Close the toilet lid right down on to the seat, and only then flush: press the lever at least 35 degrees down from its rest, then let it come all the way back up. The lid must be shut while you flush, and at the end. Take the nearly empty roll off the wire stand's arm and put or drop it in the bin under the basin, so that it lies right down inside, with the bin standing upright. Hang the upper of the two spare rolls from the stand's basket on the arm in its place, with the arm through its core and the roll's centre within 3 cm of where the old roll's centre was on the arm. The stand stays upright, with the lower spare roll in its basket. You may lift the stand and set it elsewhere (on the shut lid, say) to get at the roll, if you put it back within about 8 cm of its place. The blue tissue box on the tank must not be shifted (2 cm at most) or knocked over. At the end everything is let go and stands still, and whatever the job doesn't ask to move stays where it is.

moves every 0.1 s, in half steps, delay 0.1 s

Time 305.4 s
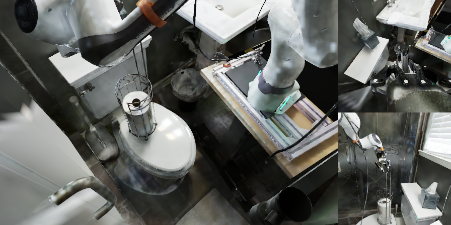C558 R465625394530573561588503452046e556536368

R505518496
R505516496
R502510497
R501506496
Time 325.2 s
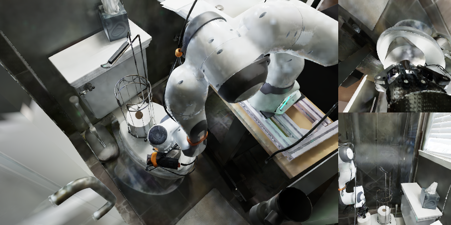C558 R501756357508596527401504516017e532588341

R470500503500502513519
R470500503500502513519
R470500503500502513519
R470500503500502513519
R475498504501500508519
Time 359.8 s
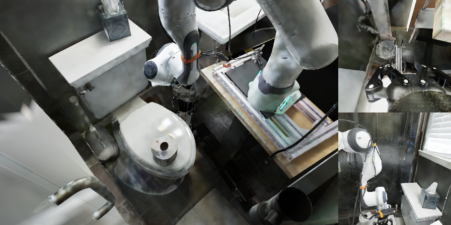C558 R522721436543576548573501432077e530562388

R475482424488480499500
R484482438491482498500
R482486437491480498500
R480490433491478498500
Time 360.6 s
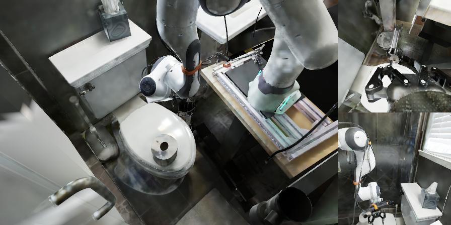C558 R515723415535579550583498445077e531561379

R461500429489472502500
R466498445492476501500
R463500442492474501500
R461504439492472501500
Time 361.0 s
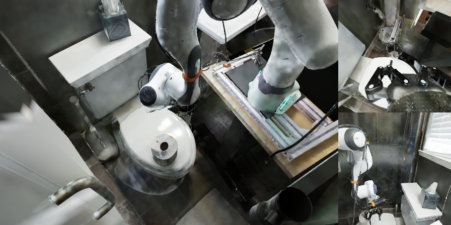C558 R511724403530581550588496453077e531561375

R455508429490468503500
R462508447492474501500
R462512444492472501500
R460516440492472501500
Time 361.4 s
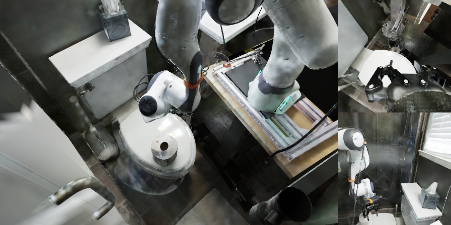C558 R506725393524583550593495463077e532561370

R454520431490468503500
R461518446492474501500
R460520440490472503500
R458520436490470503500
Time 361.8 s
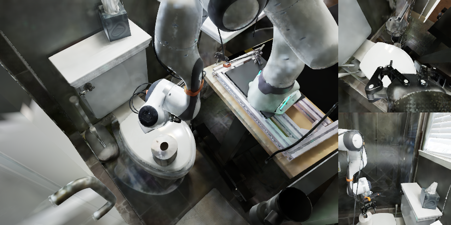C558 R502726383519585550596495472077e532563367

R452522427489468502500
R459518442490472503500
R457520438489472502500
R453522435489470502500
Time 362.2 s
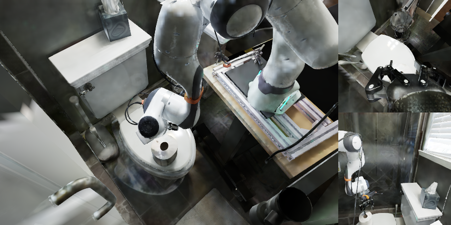C558 R498728372513586549598495482077e531565363

R449526425488468503500
R457522441490472503500
R459534442489468502500
R459542445488464503500
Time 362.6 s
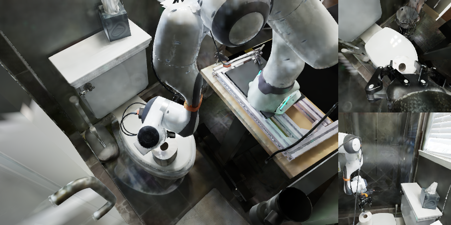C558 R493730362508588547600495493077e531568360

R458548446486464502500
R465542456489470502500
R470544470489472502500
R474542481490472503500
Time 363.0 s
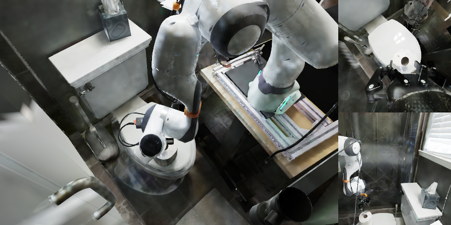C558 R490736355502590544600496504077e530572357

R477540488490472503500
R479536492490476503500
R479532494490478503500
R479528494492480504500
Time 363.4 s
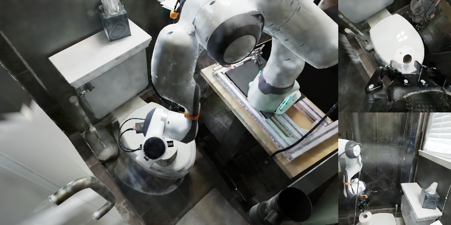C558 R490741354498591541599496512077e528576356

R479526494493480502500
R481524496493480502500
R482522494493482502500
R482516497493484502500
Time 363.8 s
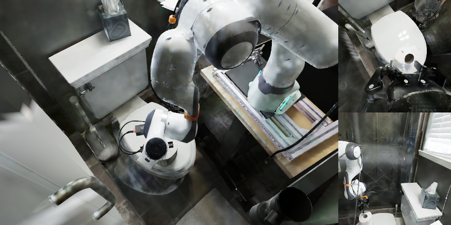C558 R489744353496591540598497517077e528579355

R484510498493486502500
R484506498495488504500
R486504499495490504500
R486504499496490502500
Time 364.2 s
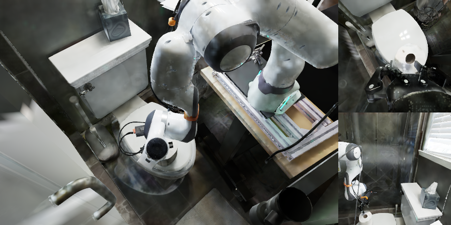C558 R488745353495592540598497519077e528580355

R487504498496490502500
R490504500496492502500
R494502501497494500500
hold
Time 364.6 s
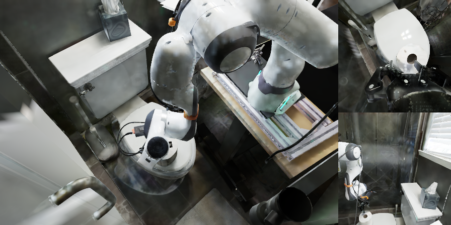C558 R487745353493592538597498522077e528580354

hold
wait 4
R499510504
R500520510
R498538519
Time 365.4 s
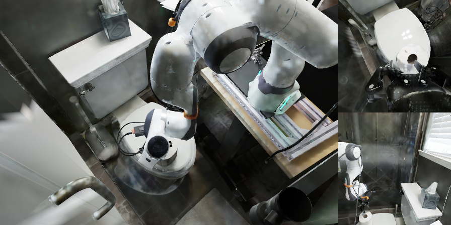C558 R487745353493592538597498523077e528581354

R499552524
R497548520
R498548513
R496546505
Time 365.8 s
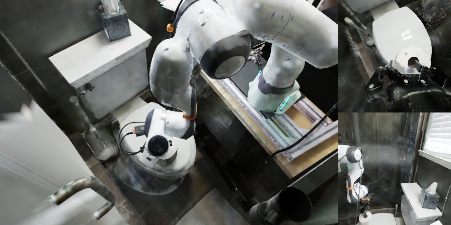C558 R487751356493592538597497524077e526585354

R494542501
R496532499
R496528499
R496524499
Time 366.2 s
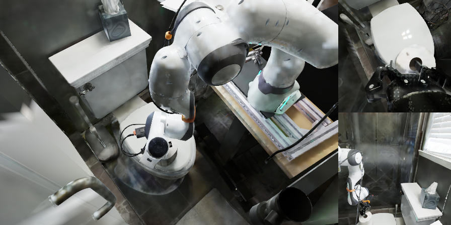C558 R487757357494592538597497525077e525590354

R496522499
R497524500
R497524500
R497524500
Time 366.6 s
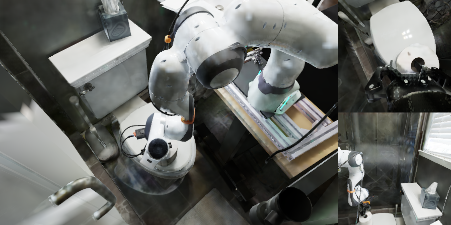C558 R487759357494592538597497525077e525593354

R497518500
R498512499499504504500
R498508499499504504500
R498504499499506504500
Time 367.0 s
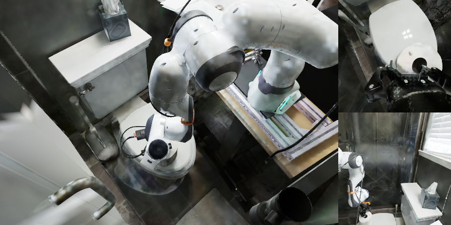C558 R487761357493592537597497525077e525595354

R498502499500506503500
R498502499500506503500
hold
R500502500499502502460
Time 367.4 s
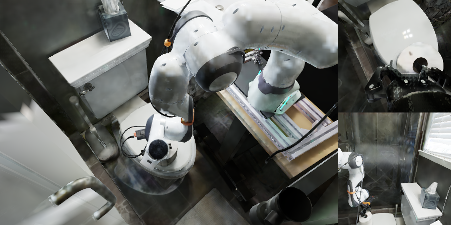C558 R487761357493592537597498523077e525595354

R502502501500502500460
R502502501500500500460
R499500502500500500460
R500500500500500500460
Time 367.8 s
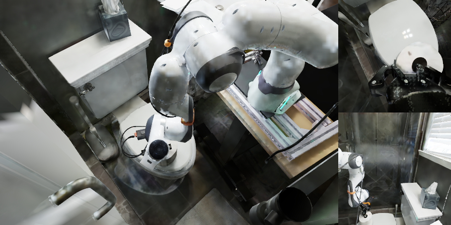C558 R486761356493593537597498523048e525595354

R502500501500500500460
R503500502500500500460
R503502502500500500460
R503502502500500500460
